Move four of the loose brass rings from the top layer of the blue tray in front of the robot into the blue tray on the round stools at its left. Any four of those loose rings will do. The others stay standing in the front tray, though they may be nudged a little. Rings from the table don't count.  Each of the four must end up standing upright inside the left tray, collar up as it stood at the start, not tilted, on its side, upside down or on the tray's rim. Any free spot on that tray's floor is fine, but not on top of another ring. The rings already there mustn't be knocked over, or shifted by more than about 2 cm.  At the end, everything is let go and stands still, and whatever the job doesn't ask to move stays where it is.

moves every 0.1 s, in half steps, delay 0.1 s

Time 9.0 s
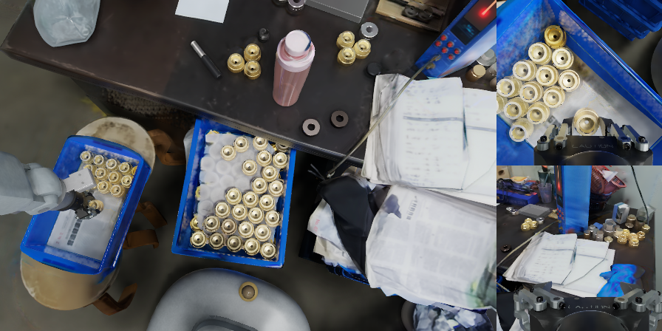C576 R631634250497561580600498505102e598598106 L390750280500600502547501412040e393586273

L501500504
hold
hold
hold
hold
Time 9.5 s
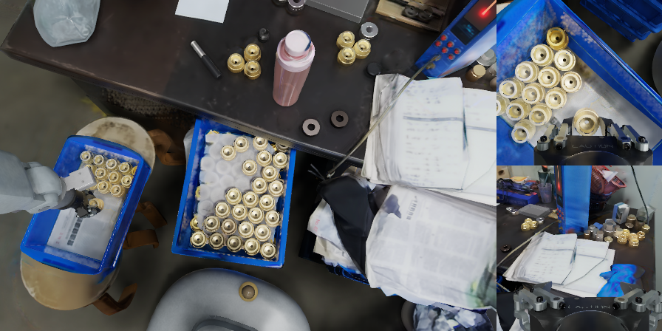C576 R631634250497561580600498505102e598598106 L390750280501600502547502412040e394588274

L506516498
L513534497
L508544501
L501546504
L496538505
L498530504
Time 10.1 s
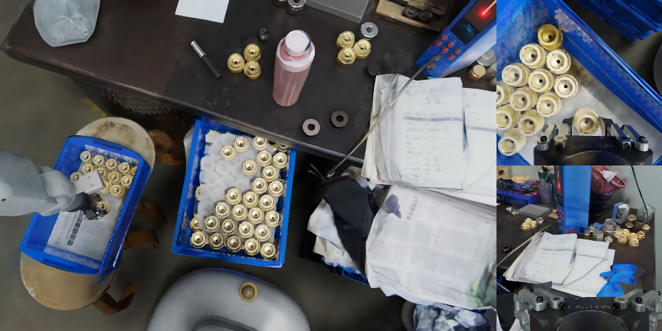C576 R631634250497561580600498505102e598598106 L392760279501600501547501412040e396595275

L499520506
L497516502
L498508501
hold
hold
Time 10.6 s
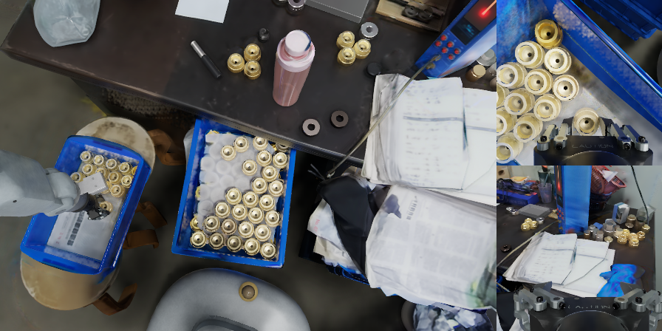C576 R631634250497561580600498505102e598598106 L392763280501600502547501412040e398599275

hold
L498498501500500500514
L498496501500500500514
L500478500500500500512
L498460497
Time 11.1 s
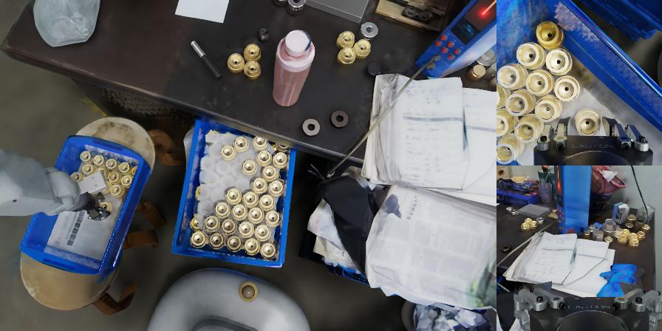C576 R631634250497561580600498505102e598598106 L392762281501600502547501412052e397595274

L501430494
L505406494
L530386497497498500500
L548378493497496500500
L576380499499494498500
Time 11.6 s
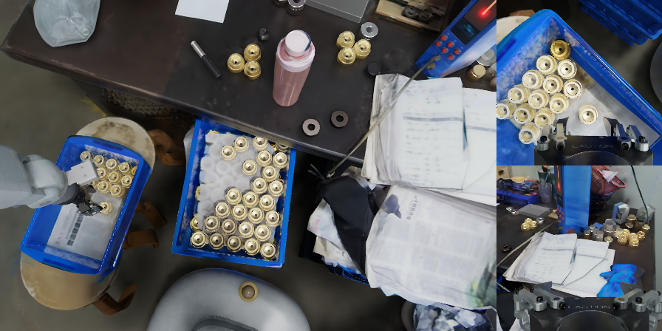C576 R631634250497561580600498505102e598598106 L397737283500600502548502412053e393575272

L584390498499490498500e485408468
L602400504499492498500e493424472
L611406510499490498500
L619414513499490498500
L622420519500492497500
